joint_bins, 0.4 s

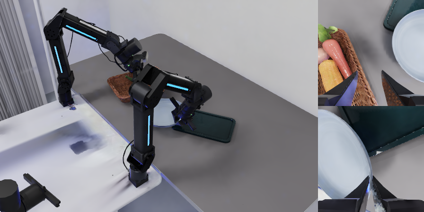R joints 5 90 57 -51 -26 5, 270 -205 76, 1 44 -90, 0 -90 -44, 4. L joints -39 86 60 -27 -3 -2, 305 61 134, 45 -33 -83, -59 -81 0, 37. Camera -418 -934 975, 49 60 -63, 78 -63 0

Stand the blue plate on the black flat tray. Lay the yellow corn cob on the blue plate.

127 129 130 125 118 125 0 146 112 95 141 106 92 164
